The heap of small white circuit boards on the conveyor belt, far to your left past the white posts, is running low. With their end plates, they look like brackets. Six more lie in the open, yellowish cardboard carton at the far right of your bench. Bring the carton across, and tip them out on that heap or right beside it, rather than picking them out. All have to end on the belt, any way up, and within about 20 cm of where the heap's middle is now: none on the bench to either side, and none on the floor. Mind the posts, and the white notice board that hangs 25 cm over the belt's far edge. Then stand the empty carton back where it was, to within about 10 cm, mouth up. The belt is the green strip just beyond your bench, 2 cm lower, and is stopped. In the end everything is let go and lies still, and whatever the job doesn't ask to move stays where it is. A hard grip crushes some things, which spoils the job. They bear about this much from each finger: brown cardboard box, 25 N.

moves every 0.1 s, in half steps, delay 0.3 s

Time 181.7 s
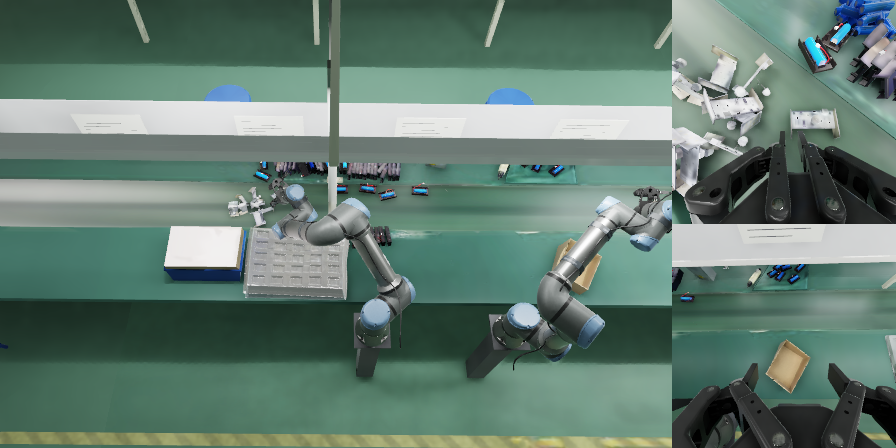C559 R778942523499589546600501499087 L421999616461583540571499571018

L502472488498502499500
L500466487
L500466487
L500466487
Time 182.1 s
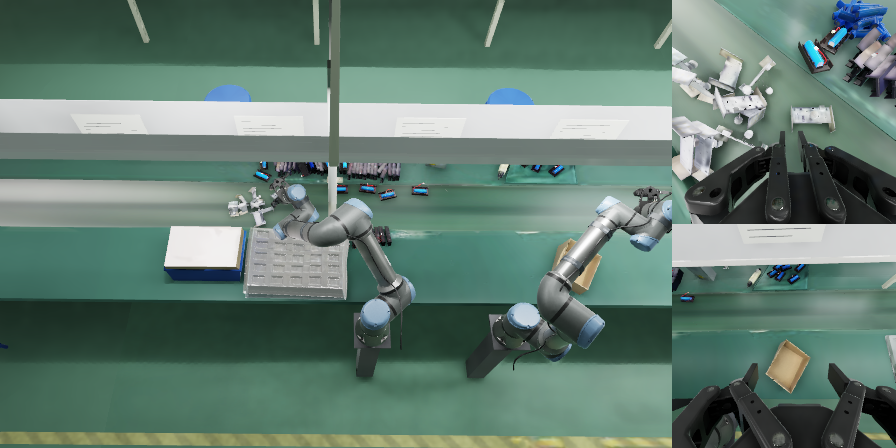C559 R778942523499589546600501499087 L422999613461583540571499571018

L501468485
L500468487498502499500
L500474489
L496476488
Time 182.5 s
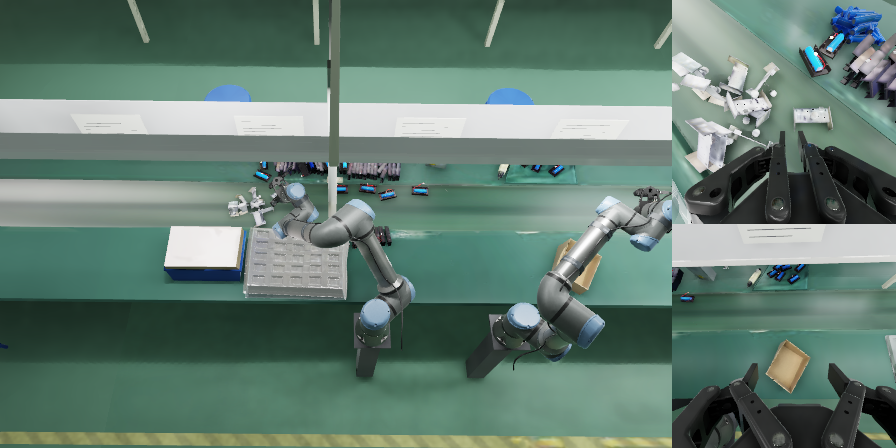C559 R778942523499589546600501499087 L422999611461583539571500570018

L490472486
L489470483499502497500
L488470485
L488470485
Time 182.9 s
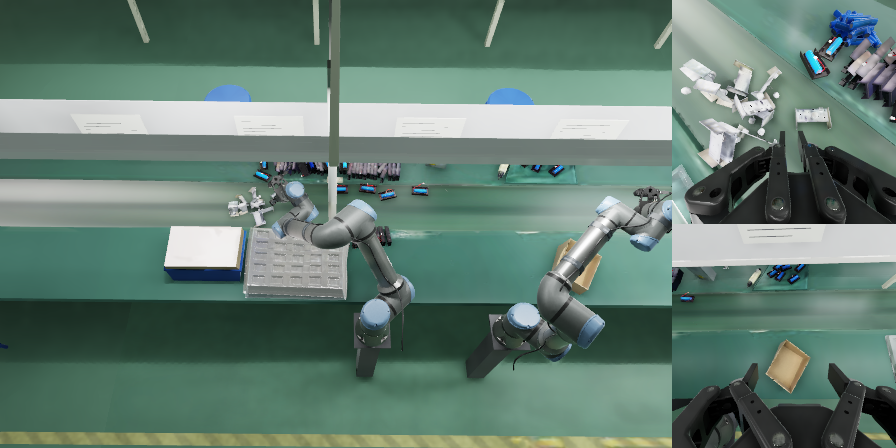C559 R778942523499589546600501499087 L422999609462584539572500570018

L488468485498502499500
L488468485
L490472486
L488472485500502500500
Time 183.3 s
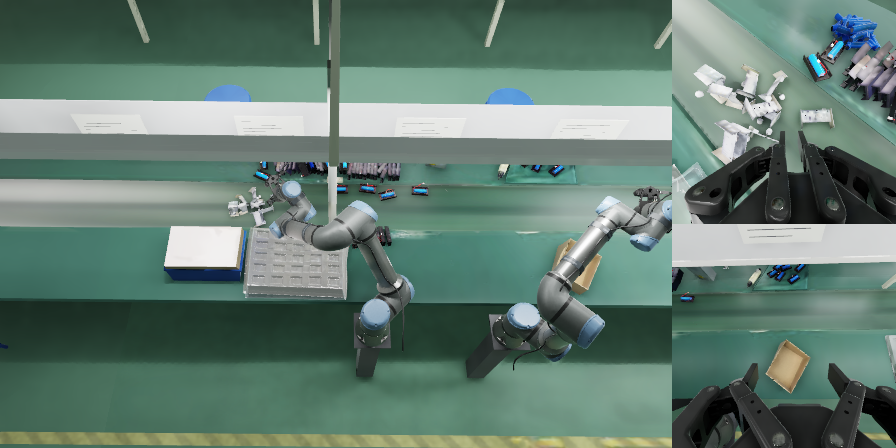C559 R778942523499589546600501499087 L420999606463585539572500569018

L488472485
L487472483499502497500
L486470485
L485468484499502497500
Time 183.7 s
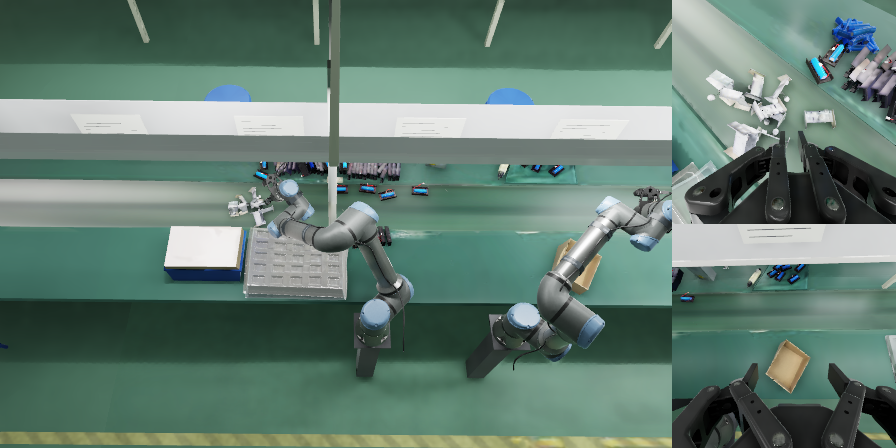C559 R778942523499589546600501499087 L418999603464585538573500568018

L486470485
L486470485498502499500
L488472485
L493480491
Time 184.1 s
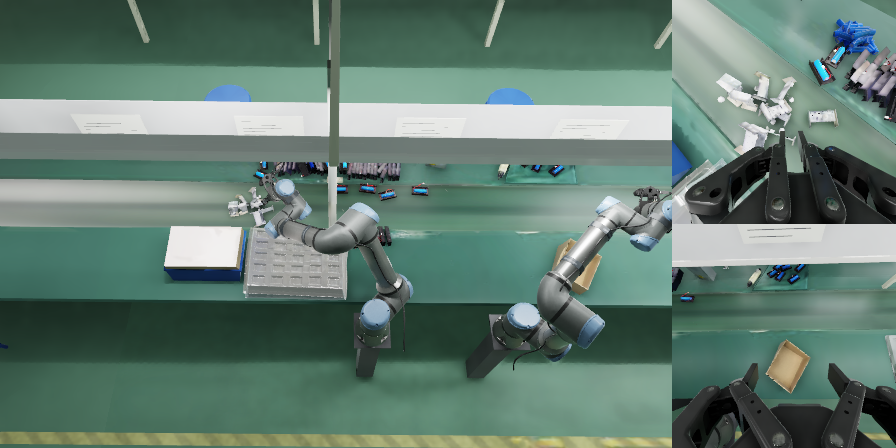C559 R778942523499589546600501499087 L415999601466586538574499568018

L497490497
L500496500
L500496500
hold
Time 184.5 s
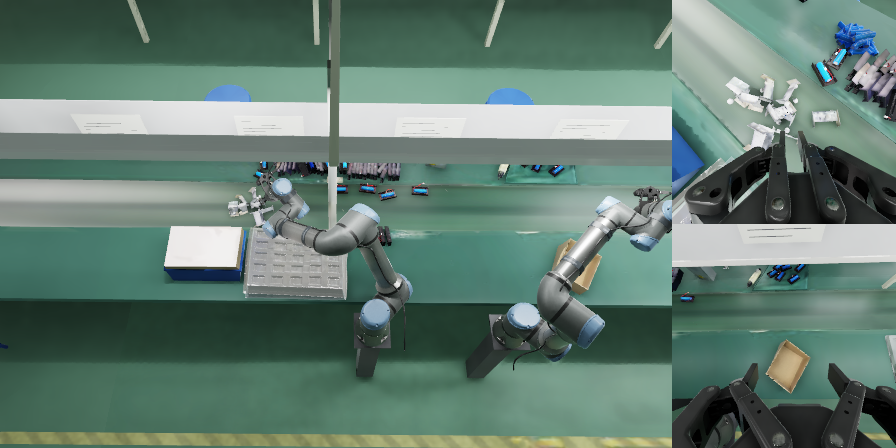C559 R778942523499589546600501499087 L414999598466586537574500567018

hold
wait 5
L500500500498500499540
L500500500498500499540
L497500501500500500540
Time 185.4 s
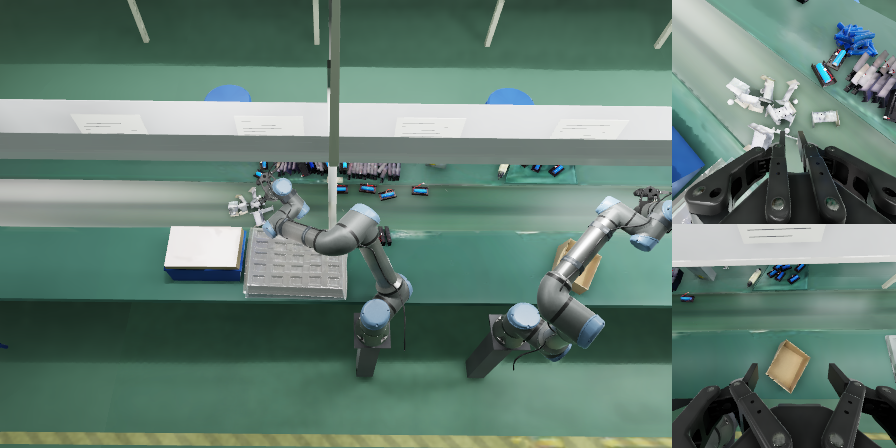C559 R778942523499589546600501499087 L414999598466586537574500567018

L499500502500502500540
L500502500500502500540
L501504498498500499531
L498500499500498500519
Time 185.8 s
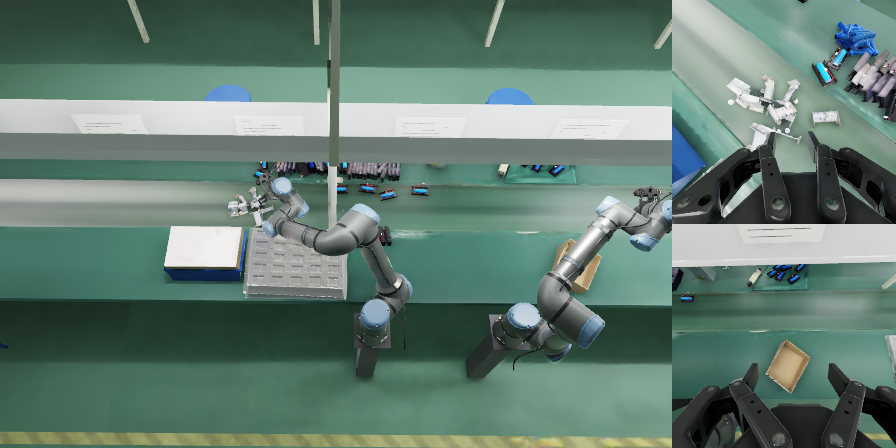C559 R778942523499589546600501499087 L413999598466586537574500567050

L500502500500500500506
hold
hold
hold
